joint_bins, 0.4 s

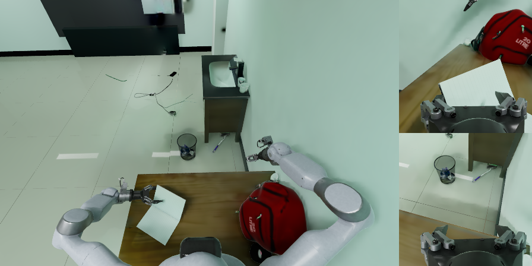R joints -106 -45 56 84 124 -36 -5, 651 -333 248, 53 14 -84, 27 -96 1, 90. L joints 158 33 -78 -61 -94 -31 68, 502 236 92, 14 -94 -31, -97 -20 15, 90. Camera -49 -4 1208, 69 0 -72, -2 -100 -2

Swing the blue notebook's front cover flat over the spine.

128 128 128 128 128 128 128 255 138 142 125 144 114 142 134 255
